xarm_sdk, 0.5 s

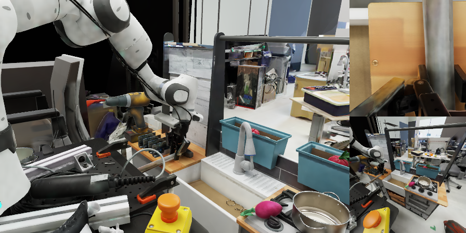R 603 243 15, -22 0 -97, -6 100 1, 31. Camera 70 -558 512, 53 79 -31, 83 -56 0
arm.set_servo_cartesian([602.7, 243.0, 14.6, 179.3, -12.9, -176.2])
arm.set_gripper_position(290)

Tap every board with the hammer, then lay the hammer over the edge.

arm.set_servo_cartesian([602.2, 243.3, 16.9, 179.5, -13.3, -176.7])
arm.set_gripper_position(392)
